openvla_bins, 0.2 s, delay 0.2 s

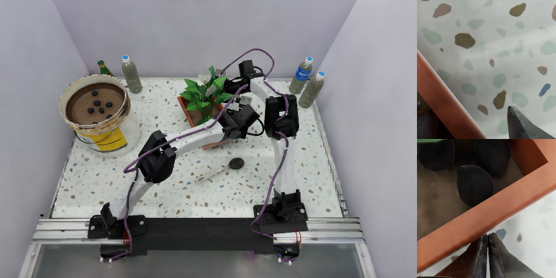R 34 -182 1133, -88 16 45, 11 -86 51, 0. L 109 -43 1023, 14 -26 96, 97 23 -8, 45. Camera 951, 2 -51 -86

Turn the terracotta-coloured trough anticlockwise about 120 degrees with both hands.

128 128 128 128 128 128 0 128 128 128 128 128 128 134
